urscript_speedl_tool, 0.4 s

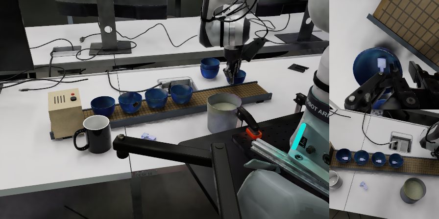R 292 624 1215, 12 99 12, -59 17 -79, 25. Camera 667, 0 54 84, 100 0 0

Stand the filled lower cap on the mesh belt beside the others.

speedl(in_tool([-0.003, -0.001, 0.000, 0.00, 0.00, -0.01]), a=5)
rq_move(180)
